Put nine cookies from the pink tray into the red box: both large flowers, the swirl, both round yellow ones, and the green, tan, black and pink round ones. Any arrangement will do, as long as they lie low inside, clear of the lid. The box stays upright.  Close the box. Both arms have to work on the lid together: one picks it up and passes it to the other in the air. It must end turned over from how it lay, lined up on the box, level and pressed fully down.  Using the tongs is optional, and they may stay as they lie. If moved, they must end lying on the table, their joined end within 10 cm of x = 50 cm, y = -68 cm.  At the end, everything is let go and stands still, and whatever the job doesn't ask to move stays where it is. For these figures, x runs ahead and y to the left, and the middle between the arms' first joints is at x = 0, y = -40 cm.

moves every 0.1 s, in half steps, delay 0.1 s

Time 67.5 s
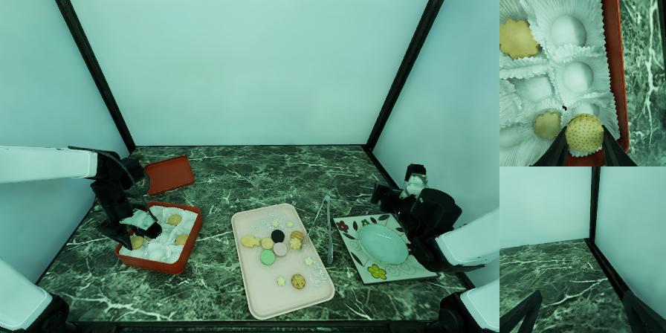C541 R612617368523515596597502477095 L421637327513596476467481407039

L494516494
L496508500
L496504500
L496502500
L496502500
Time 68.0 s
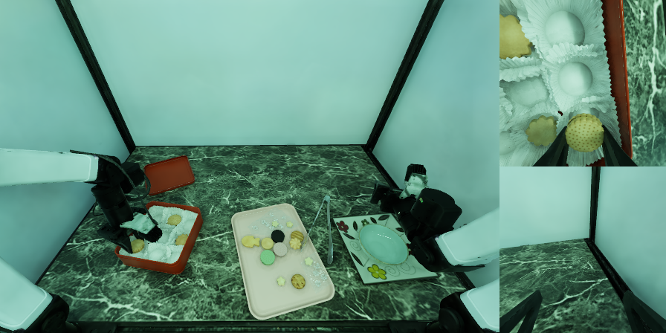C541 R612617368523515596597502477095 L421640327513596476467481407039

L494500499
L494500499
L496500498
hold
hold
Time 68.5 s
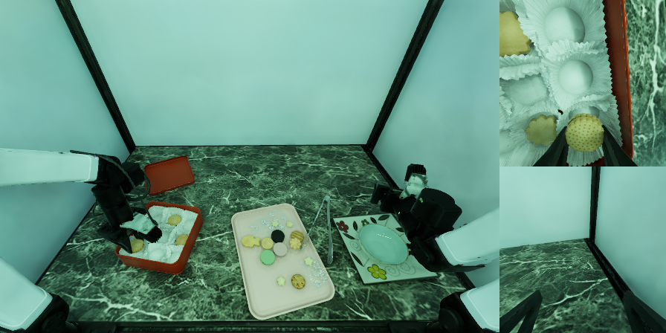C541 R612617368523515596597502477095 L420640327511596476467481408039

hold
hold
L499498498498500501514
L499498498498500501509
L499498498498500501507
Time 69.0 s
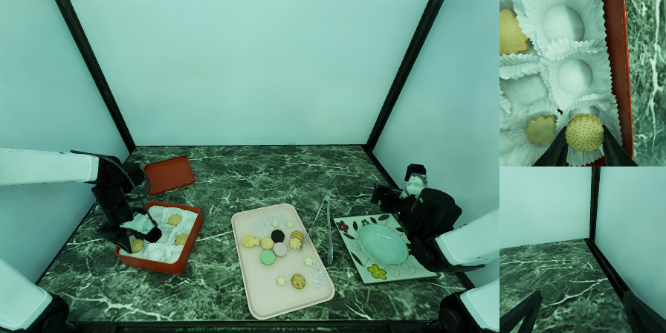C541 R612617368523515596597502477095 L420640327511596476467481408045

hold
hold
hold
hold
L501486506
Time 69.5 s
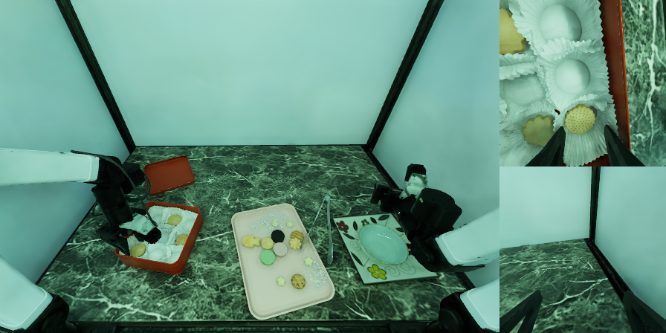C541 R612617368523515596597502477095 L420640326510596475467479408048

L502474508
L504446510
L504422510
L529404524505484509500
L556394538509468515500
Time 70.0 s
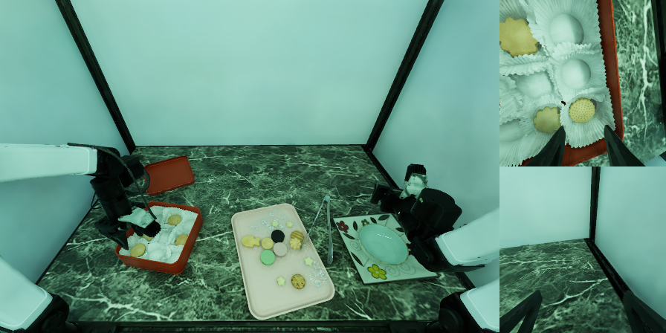C541 R612617368523515596597502477095 L420633328510596475467479408048

L604414551516446523500
L637442555517426527500
L658480547515412524500
L664500542519402519500
L669506530522400510500
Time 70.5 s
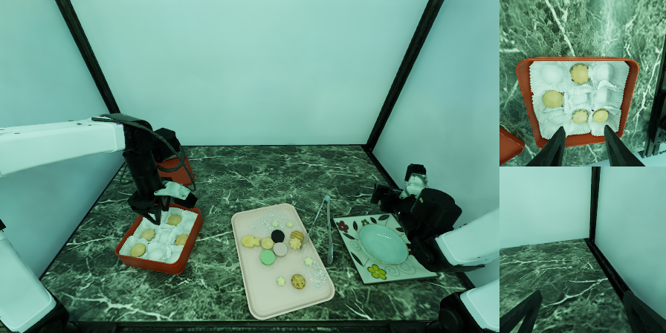C541 R612617368523515596597502477095 L443621338502599486492486401048

L678504527529400501500
L687504514531402493500
L690508503529404487500
L687512484525406480500
L686514471523408476500
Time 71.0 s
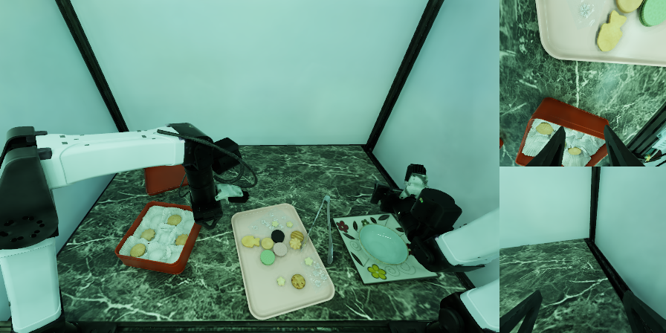C541 R612617368523515596597502477095 L476624336499600499537499407048

L677520460519414474500
L670524452517418473500
L636536459511430477500
L607544467510440482500
L566542490507456489500
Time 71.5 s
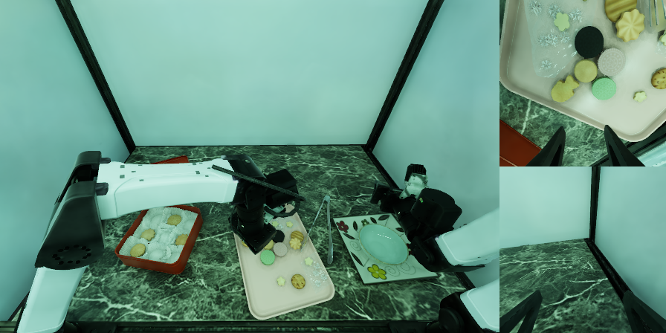C541 R612617368523515596597502477095 L504632323503600506569502428048

L544536506506470491500
L530516519508480490500
L529500520509486488500
L528490518511490487500
L528488518509492488500
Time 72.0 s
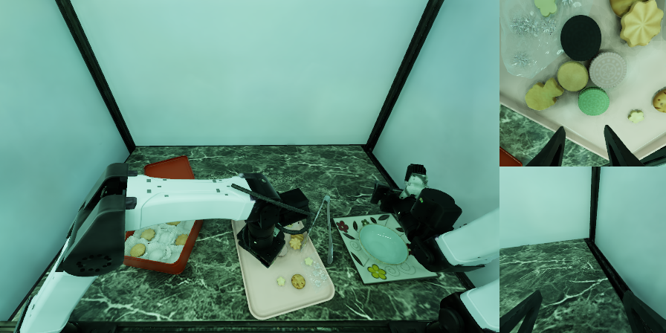C541 R612617368523515596597502477095 L508639320500600506578504437048

L527490517509494488500
L527490517509494488500
L524490513507494489500
L518492510506496491500
L511492507503498493500
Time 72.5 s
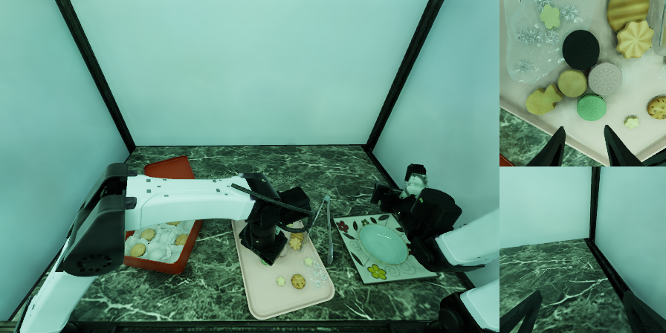C541 R612617368523515596597502477095 L510638321503600509580503440048

L505494504
L501496502
L499496498
L498496497
L498496497
L499496498
L499496498
L499496498
L499496498
L499496498
L499496498
L503508498
L507520496
L511526495498500497500
L512532497
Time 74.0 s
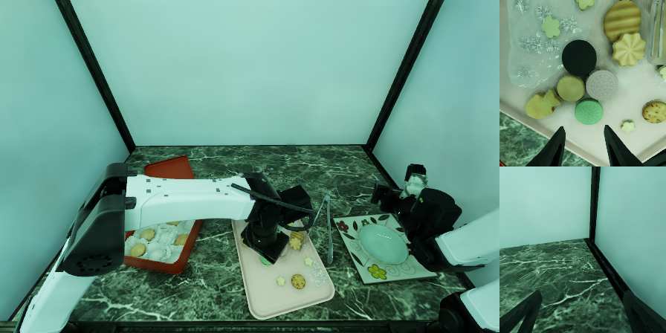C541 R612617368523515596597502477095 L512638322506599511580502440048

L510534496
L502540496
L497548495
L496552493496500505500
L494554494496500505500
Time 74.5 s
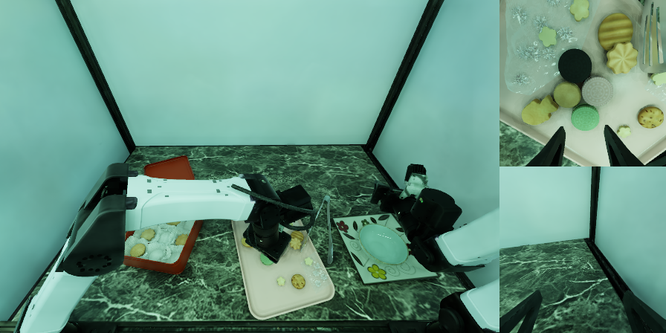C541 R612617368523515596597502477095 L514639323509599512580500440048

L494552494496500505500
L493550493494500506500
L493544493494500506500
L493542493494500506500
L493542493495500508500
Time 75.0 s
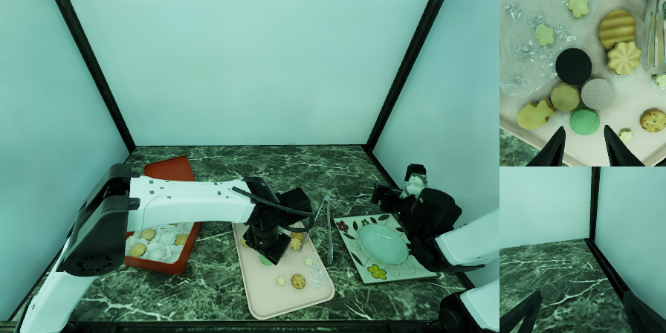C541 R612617368523515596597502477095 L514641323509599512580500440048

L493542493497500507500
L491538494497500507500
L492524495
L501506497
L504496500
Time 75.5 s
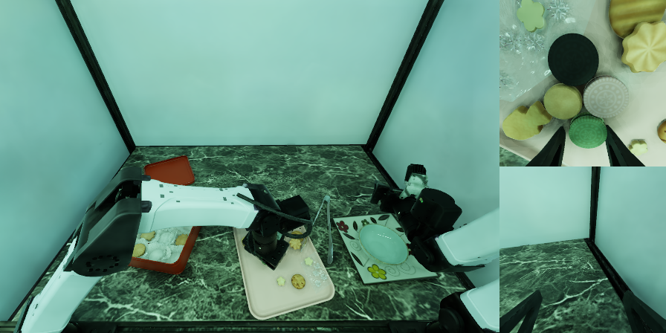C541 R612617368523515596597502477095 L512646322506599510580501440048

L503494501
L502494499
L502496499
L502496499
L502496499
L502496499
L500496500
L502496499
L500496500500500500479
L502496499500500500479
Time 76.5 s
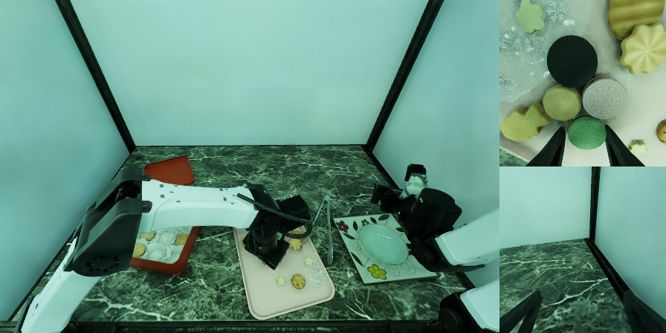C541 R612617368523515596597502477095 L513646322506599510580501440045

L502496499500500500486
L500496500500500500490
L500496500500500500490
L501496502500500500490
L507470503501500494490
L510446505504500488490
L513408506508500479490
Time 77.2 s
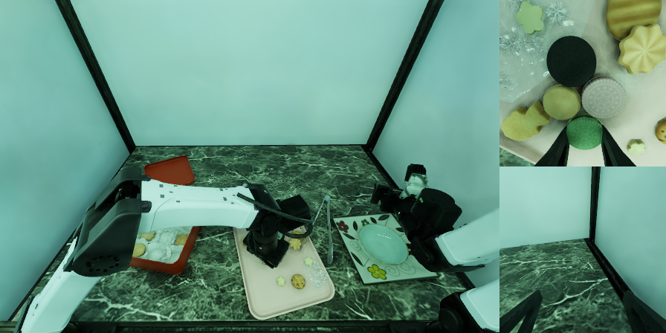C541 R612617368523515596597502477095 L513646322507599510580501440037

L516372507511500472490
L506346513512498467490
L492344517513496468490
L444374532510490478490
L399406546505486490490
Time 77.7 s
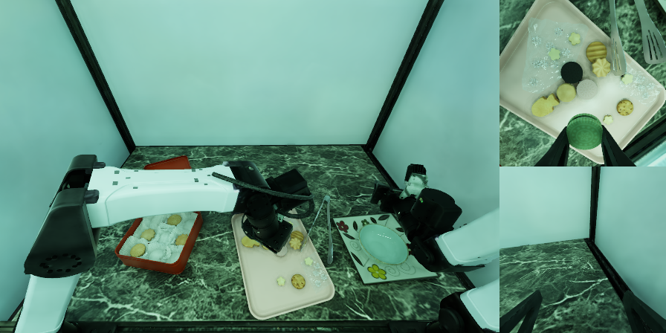C541 R612617368523515596597502477095 L516624324523596517580492440037

L352444558501480502490
L333460567500476507490
L323478552500478512490
L323490536498482513490
L322504515496484517490
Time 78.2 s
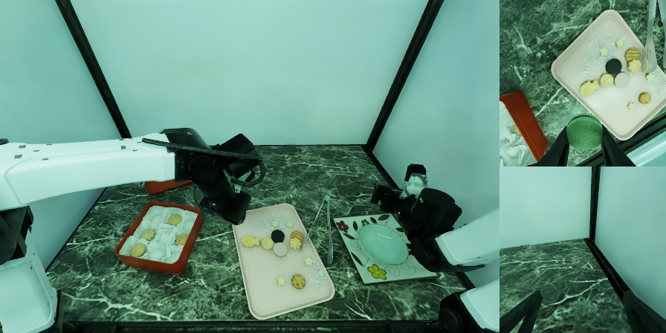C541 R612617368523515596597502477095 L490614333520596520588491453037

L321512506493482516490
L322522492493482516490
L323530479492482517490
L337536468491484515490
L355538462489486513490
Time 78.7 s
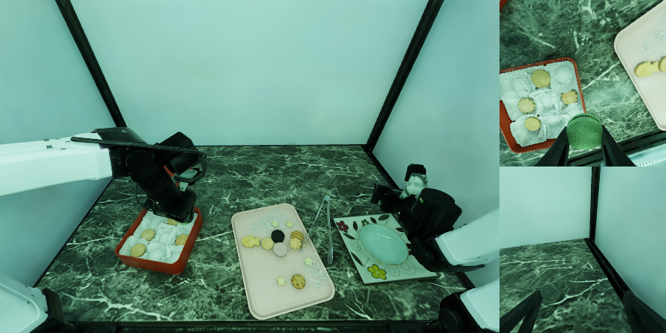C541 R612617368523515596597502477095 L456616333508598517595497468037

L383542462491490512490
L404542462492492510490
L438540472495498508490
L459538483496500505490
L480526494
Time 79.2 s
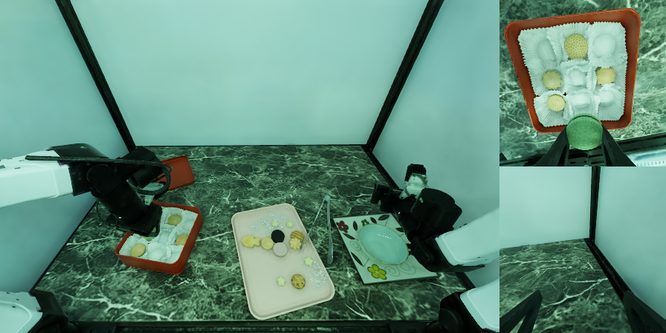C541 R612617368523515596597502477095 L437622326501599512597501477037

L488518503
L493510504
L493510504
L492510502
L492510502
